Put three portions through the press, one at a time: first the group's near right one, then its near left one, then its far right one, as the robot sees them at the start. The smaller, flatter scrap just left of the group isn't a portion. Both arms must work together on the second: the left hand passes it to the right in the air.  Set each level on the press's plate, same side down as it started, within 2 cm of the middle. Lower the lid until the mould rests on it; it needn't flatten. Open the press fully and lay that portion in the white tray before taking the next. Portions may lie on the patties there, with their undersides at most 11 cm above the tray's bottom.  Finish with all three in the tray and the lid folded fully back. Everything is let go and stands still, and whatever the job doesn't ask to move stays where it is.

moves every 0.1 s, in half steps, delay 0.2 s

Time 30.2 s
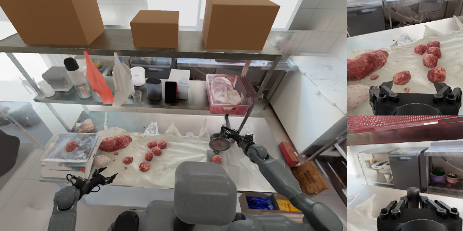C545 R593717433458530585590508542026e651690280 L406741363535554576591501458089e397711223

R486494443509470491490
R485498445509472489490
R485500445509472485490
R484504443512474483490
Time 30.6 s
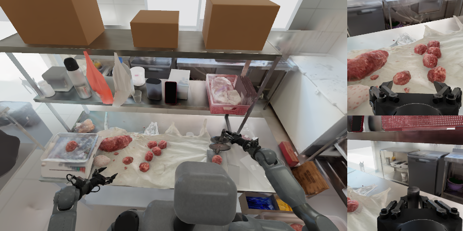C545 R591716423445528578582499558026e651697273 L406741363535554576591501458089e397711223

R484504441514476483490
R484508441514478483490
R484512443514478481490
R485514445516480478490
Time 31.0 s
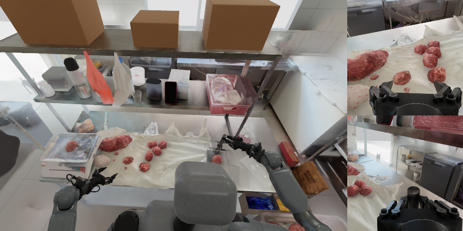C545 R588717410434530569567481572026e650704266 L406741363535554576591501458089e397711223

R485516447516484478490
R485518449516486480490
R485520449518488480490
R485524451518488480490
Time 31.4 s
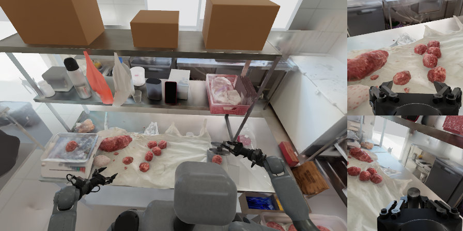C545 R586721400431533565554463576026e648710259 L406741363535554576591501458089e397711223

R485526451518488480490
R487528453518492480490
R487530453518494480490
R488532455520496480490
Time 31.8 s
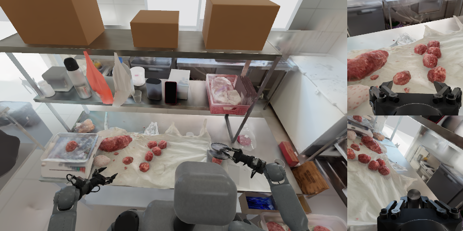C545 R584726391432535564541446573026e643716250 L406741363535554576591501458089e397711223

R490532459520496482490
R490534461521498484490
R492534463521500484490
R492538463521500484490
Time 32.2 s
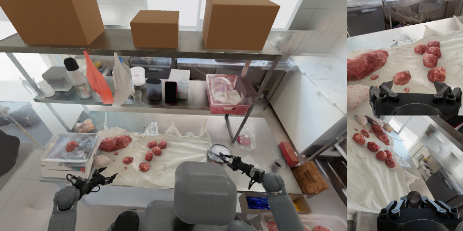C545 R582733383435535567530431566025e637722239 L406741363535554576591501458089e397711223

R493536467521500486490
R494522478513502493490
R494518482510502495490
R494520482511500493490
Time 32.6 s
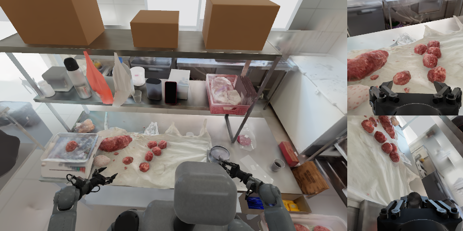C545 R581740377439533572522420556026e628726229 L406741363535554576591501458089e397711223

R494520482511500493490
R493516487510500495490
R493508491
R495506492504500498490
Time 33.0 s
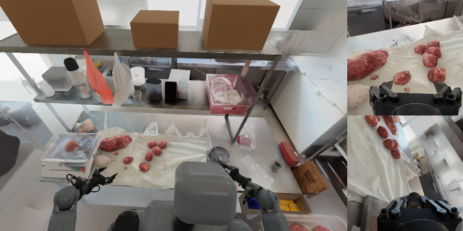C545 R581744374441530575519415549026e623729224 L406741363535554576591501458089e397711223

R493508491506500495490
R493508491506500495490
R495508492
R495508492504500498490
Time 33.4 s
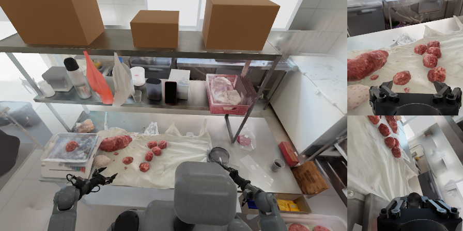C545 R581746373443529576517413546026e620730222 L406741363535554576591501458089e397711223

R495508490506498497490
R495508492
R495504494
R496500496
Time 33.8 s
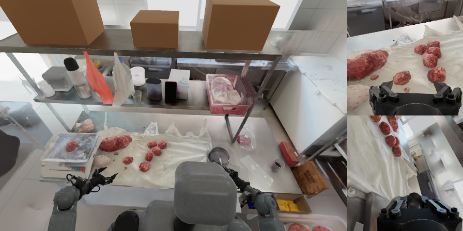C545 R581747372443528577516412544026e618731221 L406741363535554576591501458089e397711223

R496500496
R496500496
R496500496
R496500496
R496500496
R496500496
R496490502494498503490
R497478508489498507490
R496460520479496512490
R499446530474494519490
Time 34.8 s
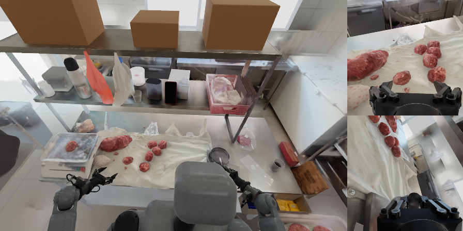C545 R581745374442529576519414547026e622729224 L406741363535554576591501458089e397711223

R500442540474492519490
R502442544474494519490
R505446550476498518490
R505448554476500520490
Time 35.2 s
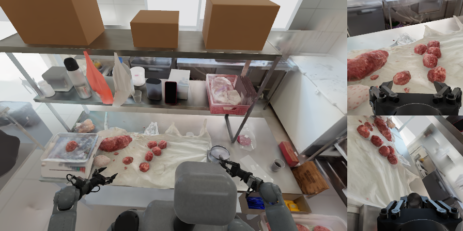C545 R581735381436534568531430564026e635721236 L406741363535554576591501458089e397711223

R507452556476504522490
R510456557478506522490
R509464553480506520490
R509470551484508518490
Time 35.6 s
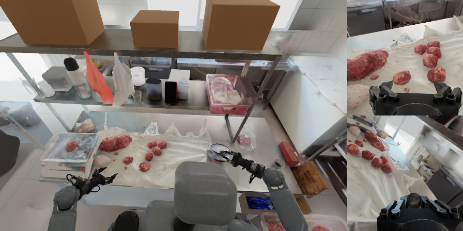C545 R583725391431535564544450574026e644713250 L406741363535554576591501458089e397711223

R509474551484510518490
R511476551484510518490
R511480551484514520490
R513482553486516519490
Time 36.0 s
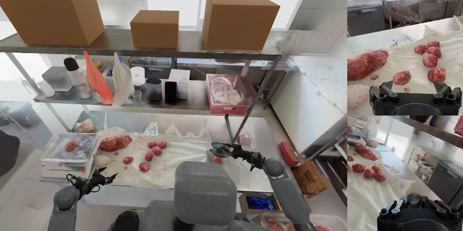C545 R584720401430533564555467577026e649706260 L406741363535554576591501458089e397711223

R513484553488516519490
R513486555486518517490
R514490557486520517490
R514492557487520515490
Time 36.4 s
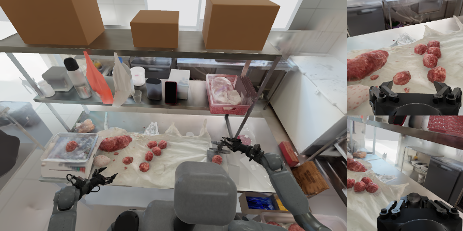C545 R586716412434530569568484572026e651701267 L406741363535554576591501458089e397711223

R515496555489524515490
R515498555489526515490
R515502555491526513490
R515504555491526511490
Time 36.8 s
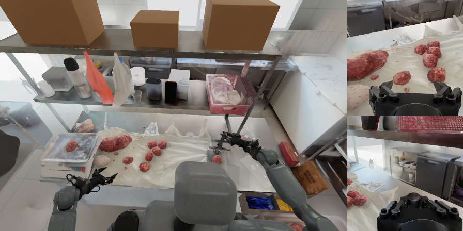C545 R588715423443528577580499560026e651695274 L406741363535554576591501458089e397711223

R515506555491528509490
R513510555491528507490
R513512553492528505490
R515514553492528503490
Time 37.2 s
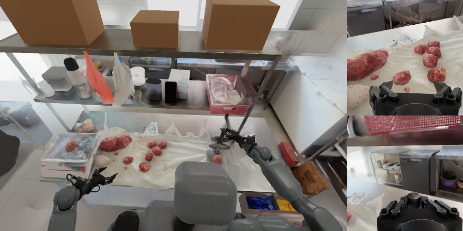C545 R591715434457529585590509543026e651689282 L406741363535554576591501458089e397711223

R515518553492528501490
R515520553492528501490
R515522553494526497490
R515524551493526495490
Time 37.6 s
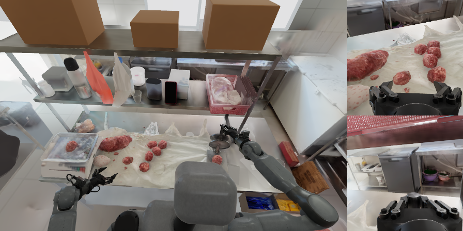C545 R594718444474533591596514523026e650682293 L406741363535554576591501458089e397711223

R513528551491524495490
R513530551491520495490
R513532549491518493490
R515534547491520491490
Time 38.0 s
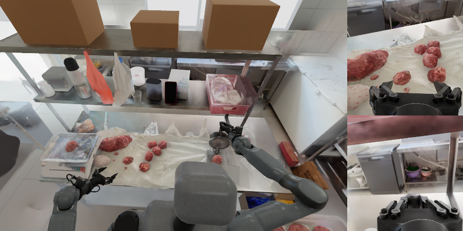C545 R596723453488538592599512508026e646676304 L406741363535554576591501458089e397711223

R514536545491518491490
R512538543491514493490
R512540541489512493490
R512542539487510493490
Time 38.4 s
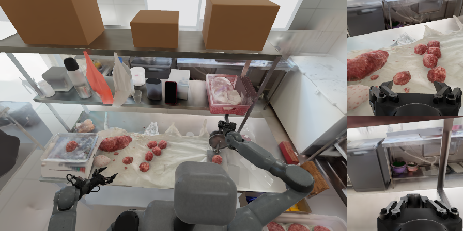C545 R598730463503544590600506494026e638672319 L406741363535554576591501458089e397711223

R512542537489508493490
R512544537489508493490
R511546535487506495490
R511546533488504497490
